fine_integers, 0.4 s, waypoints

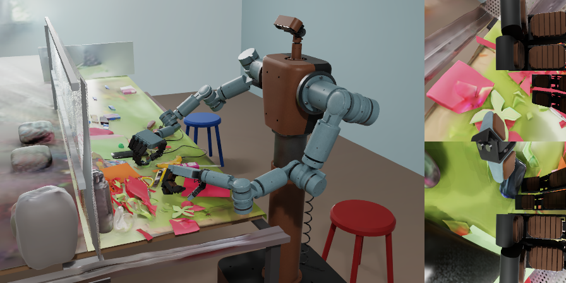R 572 -361 11, 20 -9 -98, -96 -24 -17, 20, tips -67 -79 100, -77 -117 114, -49 -114 105, -14 -82 62, 5 -92 53. L 544 171 87, 26 13 -96, 81 -57 14, 62, tips -75 72 110, -85 145 115, -60 155 113, -12 82 61, 8 92 53. Camera 946 1615 842, -32 -88 -34, -94 34 0
57150,-36122,1070,-24108,19051,-3308,1997,-6662,-7926,10024,-7682,-11746,11381,-4850,-11449,10545,-1429,-8195,6183,537,-9219,5332,54431,17081,8736,27416,14531,4651,6173,-7507,7204,10951,-8462,14458,11542,-6046,15451,11340,-1205,8222,6080,830,9163,5325

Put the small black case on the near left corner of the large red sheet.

57054,-36213,4279,-24019,19005,-3359,1955,-6689,-7852,10114,-7636,-11645,11342,-4850,-11449,10545,-1428,-8189,6170,535,-9198,5272,54434,17104,8732,27414,14537,4652,6124,-7515,7135,10998,-8487,14515,11545,-6047,15452,11340,-1206,8232,6103,829,9150,5288
